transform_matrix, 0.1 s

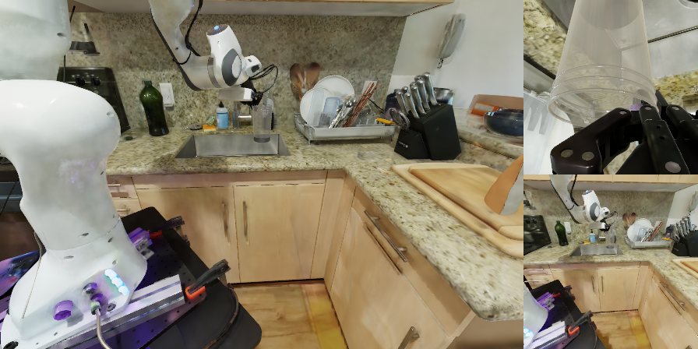R 670 261 181, 61 20 -76, -36 93 -4, 8. Camera 26 -439 346, 62 63 -46, 71 -70 0
matrix: -0.704 -0.359 0.613 0.670 -0.298 0.933 0.203 0.261 -0.644 -0.039 -0.764 0.181; gripper: 0.008

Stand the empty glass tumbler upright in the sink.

matrix: -0.676 -0.381 0.631 0.696 -0.312 0.923 0.224 0.290 -0.668 -0.046 -0.743 0.111; gripper: 0.000
